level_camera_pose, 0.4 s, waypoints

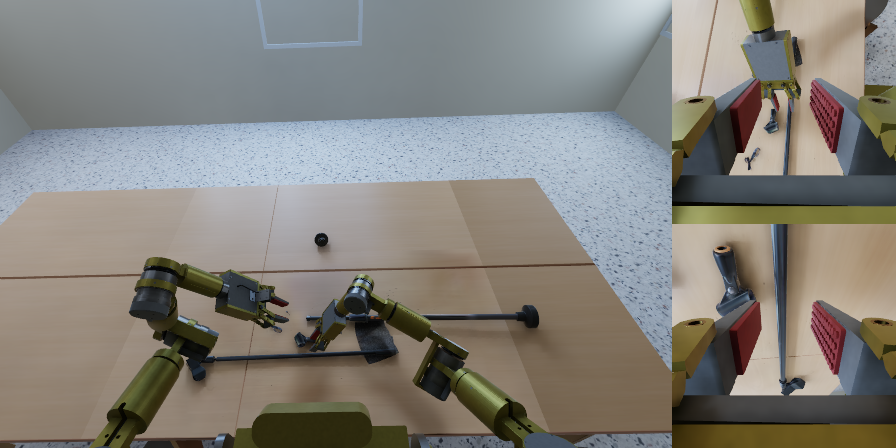R -112 1101 512, -48 87 -9, 3 -9 -100, 38. L -169 787 453, 53 83 19, 10 16 -98, 37. Camera 1213, -2 71 70, 100 3 0
R472775378452587491503491400038 L458697363553583519510516402037

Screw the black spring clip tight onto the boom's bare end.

done
